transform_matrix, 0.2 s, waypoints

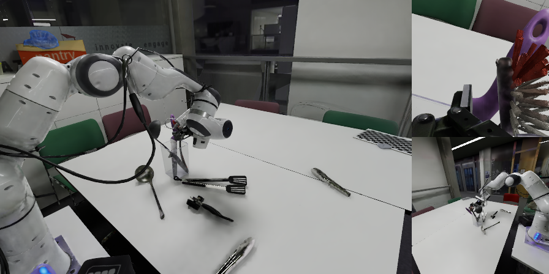R 682 159 220, 8 96 -26, 95 1 32, 81. Camera 33 -653 643, 65 63 -42, 68 -73 -5
matrix: -0.311 0.947 0.077 0.682 0.270 0.010 0.963 0.159 0.911 0.320 -0.259 0.220; gripper: 0.081

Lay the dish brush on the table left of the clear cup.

matrix: -0.322 0.943 0.080 0.679 0.274 0.012 0.962 0.159 0.906 0.332 -0.262 0.223; gripper: 0.080
